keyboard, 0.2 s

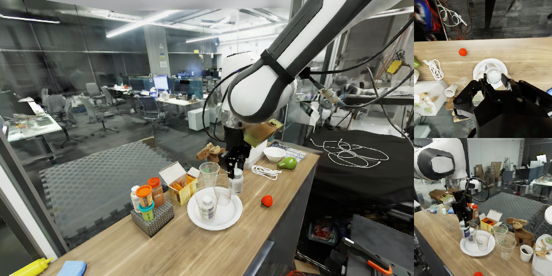R 79 326 463, 1 100 3, -71 3 -70, 40. Camera 541, -2 40 92, 100 5 0

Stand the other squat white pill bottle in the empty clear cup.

> a8 r7 w25 q1 x40
